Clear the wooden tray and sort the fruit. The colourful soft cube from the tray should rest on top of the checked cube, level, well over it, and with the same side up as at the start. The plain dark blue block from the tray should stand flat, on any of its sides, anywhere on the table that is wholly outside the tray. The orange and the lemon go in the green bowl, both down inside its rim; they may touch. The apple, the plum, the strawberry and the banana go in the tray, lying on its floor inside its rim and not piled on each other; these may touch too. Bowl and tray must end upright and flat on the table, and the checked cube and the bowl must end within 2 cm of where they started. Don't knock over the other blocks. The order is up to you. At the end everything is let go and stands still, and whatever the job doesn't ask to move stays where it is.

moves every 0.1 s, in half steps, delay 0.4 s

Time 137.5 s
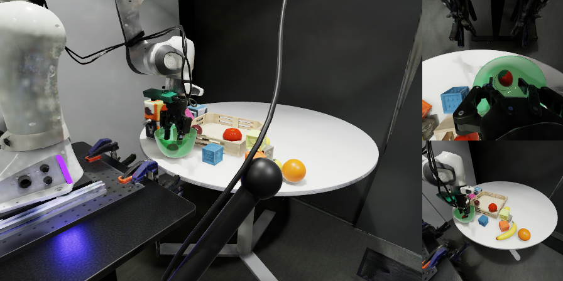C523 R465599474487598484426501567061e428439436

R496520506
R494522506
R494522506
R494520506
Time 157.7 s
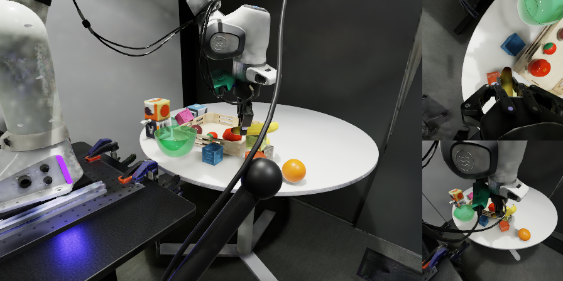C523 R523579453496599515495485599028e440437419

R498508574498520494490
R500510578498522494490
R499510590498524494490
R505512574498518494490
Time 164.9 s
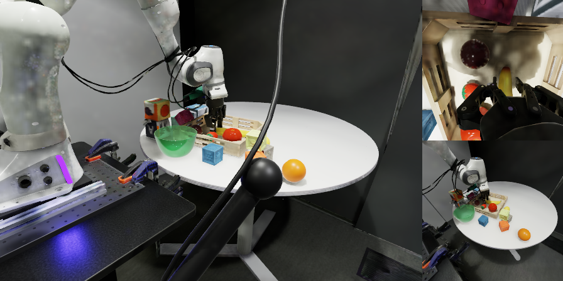C523 R506607525507599512553486584049e437466458

R530388442496500500500
R536410423494500500500
R541436411492500501500
R531466430494498500500
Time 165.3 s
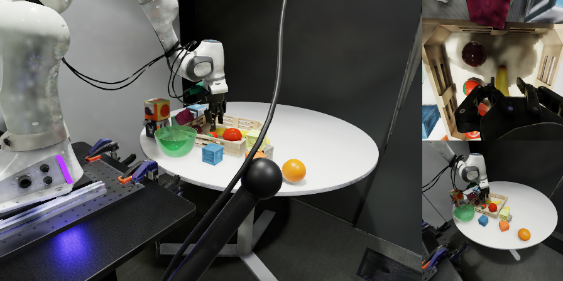C523 R506600525507599513553485584054e436462456

R537482429494498500500
R543490425494498500500
R552492416494498500500
R545494430
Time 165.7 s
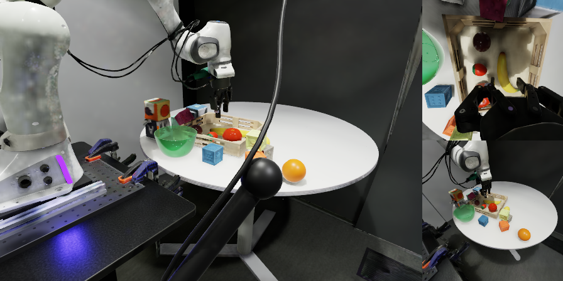C523 R511586517506599512553487583054e434453450

R547490428
R547490426494498498500
R552488420494498498500
R543490435
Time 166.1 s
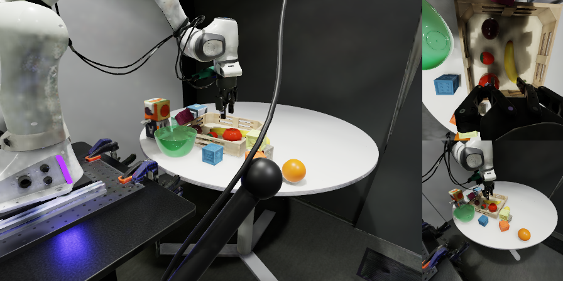C523 R516584506505599511553489584054e435450446

R547488430
R549488426494500500500
R554488418494500500500
R547490432
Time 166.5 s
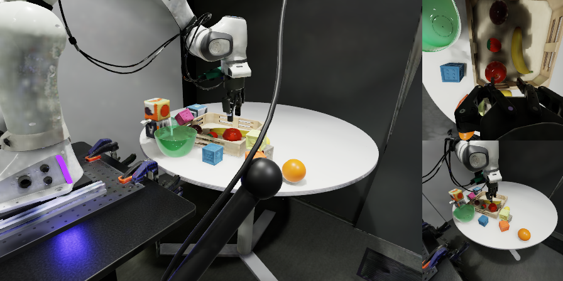C523 R522584496504599509553490584054e438449442

R549490430
R551490428494498498500
R556488420494498500500
R547490434494498500500
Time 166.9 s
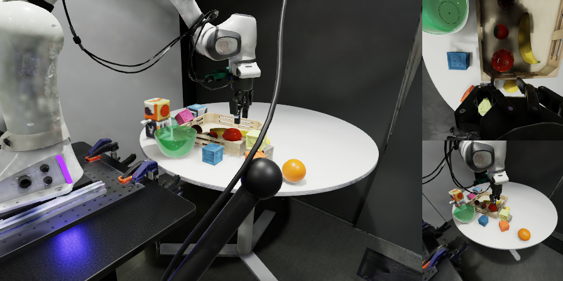C523 R528583486503600508554492584054e440448439

R553488432
R557488430494498498500
R564488421494498498500
R558490438494498498500
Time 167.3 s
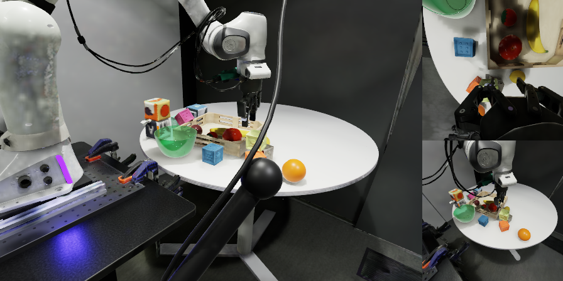C523 R533582476502600507554493584054e442447436

R559490433494498498500
R563490431494498498500
R568492421492498499500
R561494435492498499500
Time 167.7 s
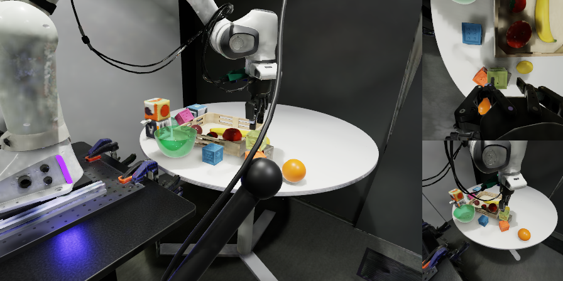C523 R538581466501600506554494584054e445447433

R563496431492498499500
R567500429492498499500
R574502418492498501500
R565504433492498499500
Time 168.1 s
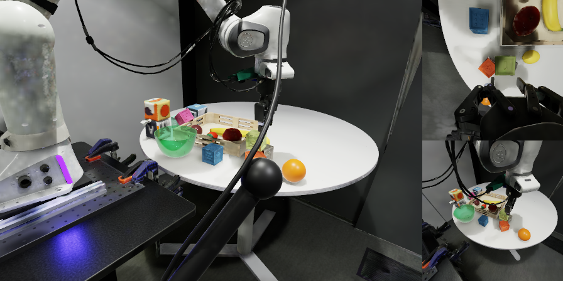C523 R544579456501600505554495584054e447447430

R567516431490498499500
R565526435490498499500
R564534437490498501500
R562534439490498501500
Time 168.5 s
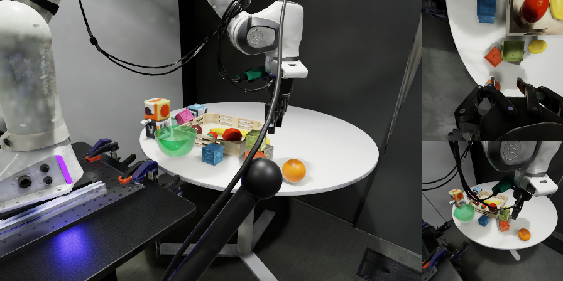C523 R549577447500600505554496584054e450448427

R555530452492498499500
R546532467492498499500
R539534479494498498500
R533536488494498498500
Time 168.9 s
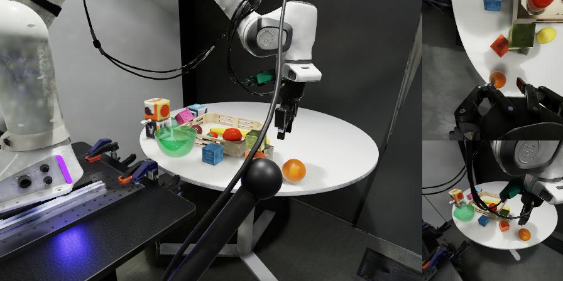C523 R554578438499600504554497584054e453450425

R533536490
R533534490
R533532490
R533532491
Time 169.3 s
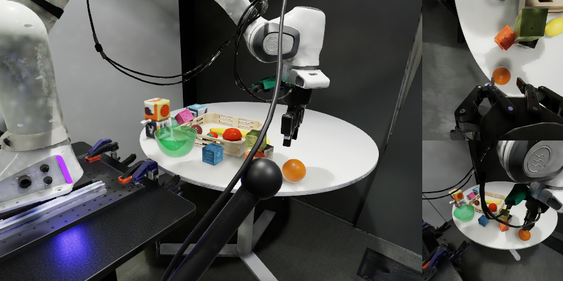C523 R557582434498600502553499584054e456453425

R533530491
R534526493
R536520495500500494500
R536516497500500494500
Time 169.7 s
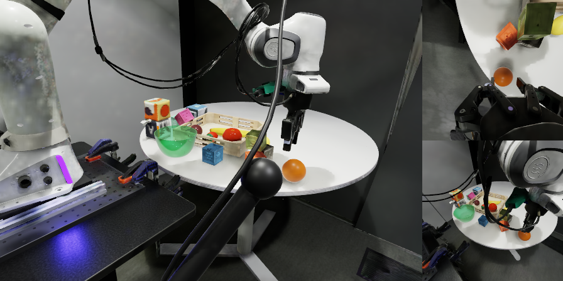C523 R557585433497600501553501585054e458455426

R536514497500500494500
R534514497500500494500
R532516498498500494500
R528516496
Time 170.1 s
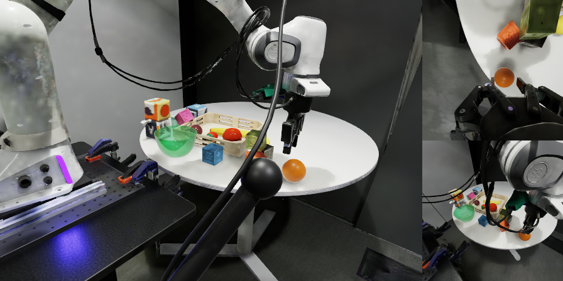C523 R557586432497600501553501585054e459456426

R520512497
R512508499
R504500500
R500496500
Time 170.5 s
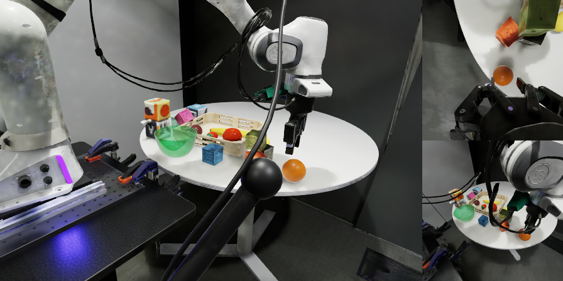C523 R559587432498600501553500585054e460457426

R498494500
R496494498
R494496498
R494496498
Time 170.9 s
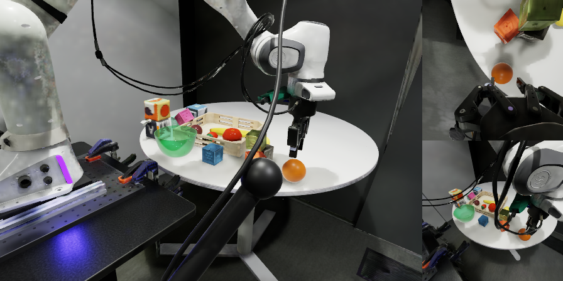C523 R561589432499600500553500585054e461459426

R494496498
R494496498
R494496498
R494496498
R494496498
R494496500
R494498500
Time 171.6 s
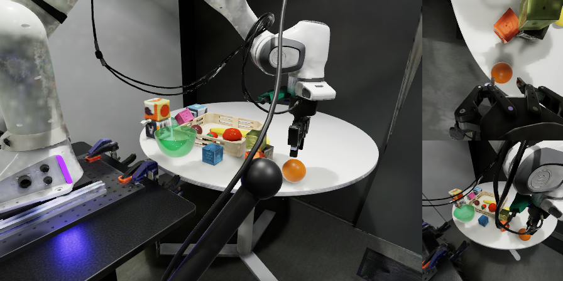C523 R562589432500600500553500585054e461459426

R494498500
R494500500
R494500500
hold
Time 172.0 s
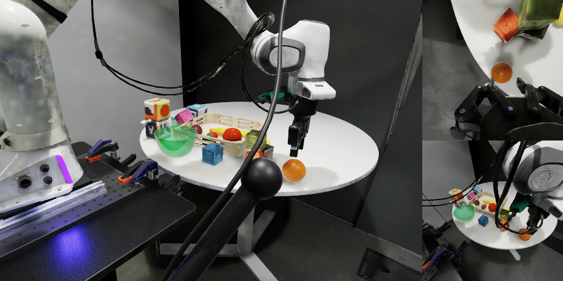C523 R562588432500600500553500585054e461459426

hold
hold
hold
hold
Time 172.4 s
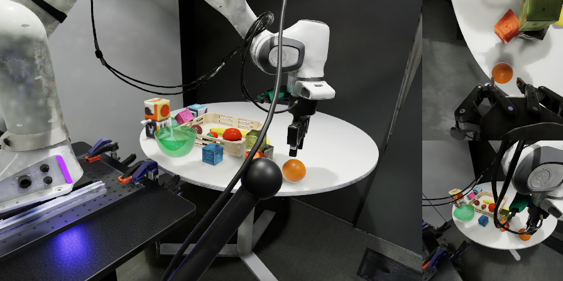C523 R561588432499600500553501585054e461459426

R502504498500500500530
R502510498500500500530
R502514496500500500527
R504520496500500500518
R506524496500500498509
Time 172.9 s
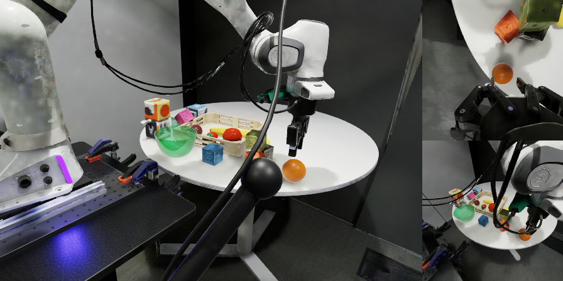C523 R561588432499600500553501585056e461459426

R510528495
R512548495
R514562497
R516564497
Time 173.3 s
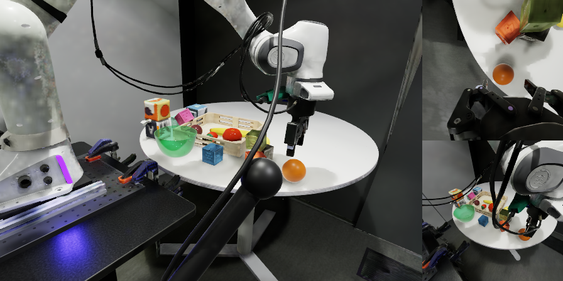C523 R560589432499600500553501585085e461459426

R518564497
R520556499
R522548500
R524536502
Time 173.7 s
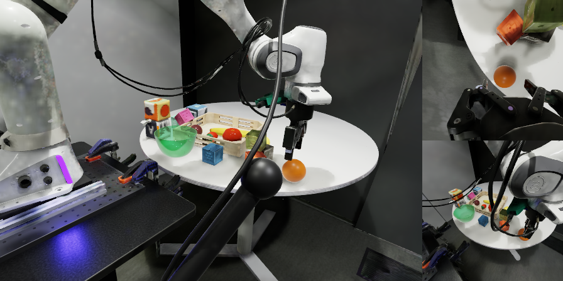C523 R559593431498600499553502585085e462460426

R526534502
R528532502506500498500
R528534502506500498500
R528538502
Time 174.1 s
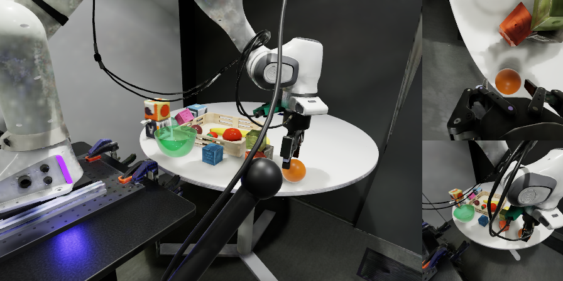C523 R558599431498600498553503585085e463463427

R526538502
R526534502
R526528502
R526522502504498496500
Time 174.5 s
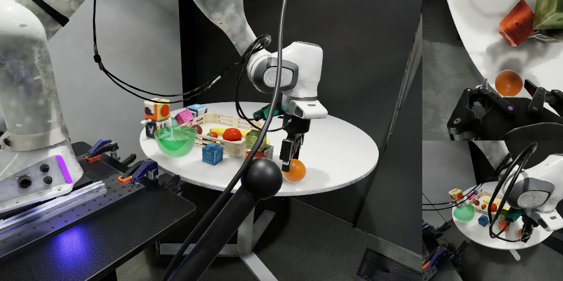C523 R558601431498600498553503585085e464464427

R526520502504498496500
R524518502504498496500
R522518500
R514514501
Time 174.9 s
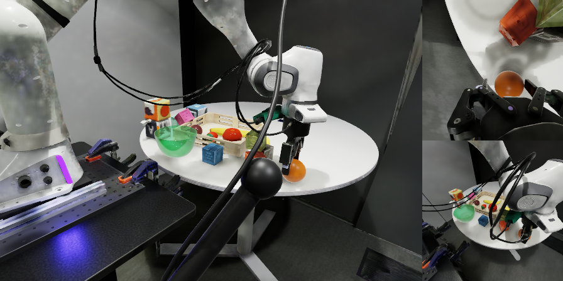C523 R558603431498600498554503584085e465466427

R508508501
R504502502
hold
R498494502
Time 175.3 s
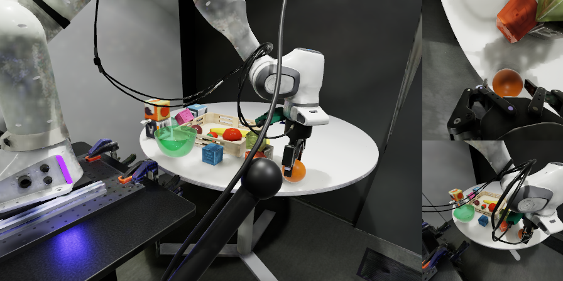C523 R560605431499600500553501585085e466468427

R496496500
R494496500
R494496498
R494496498
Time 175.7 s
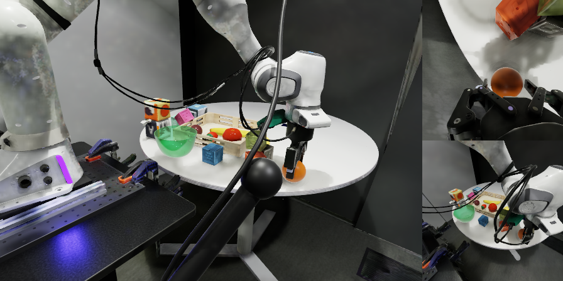C523 R562606431500600500553500585085e467469427

R494496498
R494496498
R494496498
R494496498
R494496498
R494496498
R494496500
R496496500
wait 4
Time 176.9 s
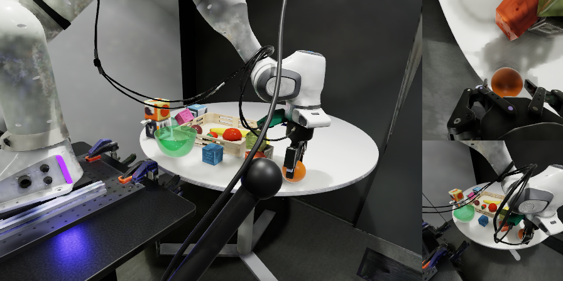C523 R561606431500600500553500585085e467469427

hold
R500502500500500500460
R500502500500500500460
R500502500500500500460
R500502500500500500460
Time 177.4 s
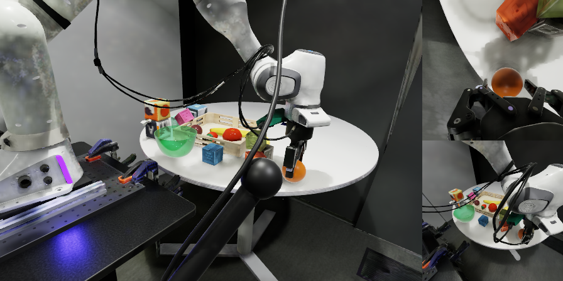C523 R561606431500600500553500585085e467469427

R500504500500500500460
R500504500500500500460
R500504500500500500460
R500504500
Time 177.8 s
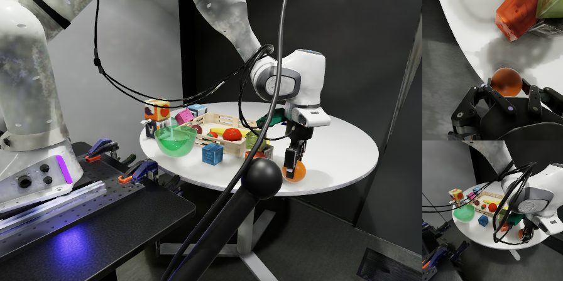C523 R561605431500600500553500585068e467469427

R500476500
R500448500
R490404505
R479366508
R441358522
R408364535496502498490
